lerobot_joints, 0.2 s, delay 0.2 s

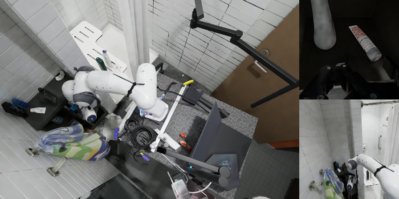R joints 28 76 -1 -94 -125 133 -16, 579 172 -116, 75 -29 -60, -30 -95 8, 60. Camera -177 304 1267, 15 -29 -94, -89 -46 0
{"j1.pos": 27.8, "j2.pos": 75.8, "j3.pos": -0.9, "j4.pos": -94.3, "j5.pos": -124.7, "j6.pos": 132.9, "j7.pos": -16.4, "grip.pos": 68}

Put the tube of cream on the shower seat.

{"j1.pos": 26.7, "j2.pos": 77.3, "j3.pos": -1.7, "j4.pos": -91.3, "j5.pos": -124.9, "j6.pos": 134.6, "j7.pos": -17.6, "grip.pos": 67}
